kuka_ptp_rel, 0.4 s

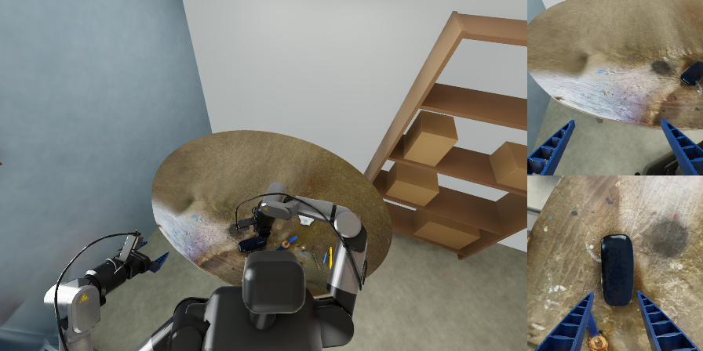R joints -119 -49 86 -93 56 -73 52, 342 18 99, -8 24 -97, 96 28 -1, 53. L joints 46 59 89 -122 -55 -80 -67, 242 405 213, 73 -33 -60, -40 -92 2, 101. Camera -84 -2 1039, 64 -1 -77, -2 -100 0

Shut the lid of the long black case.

R: PTP_REL {A1 -0.33, A2 -0.49, A3 -0.27, A4 1.22, A5 -0.75, A6 -1.63, A7 -0.92}
R: GRIP(60.3)
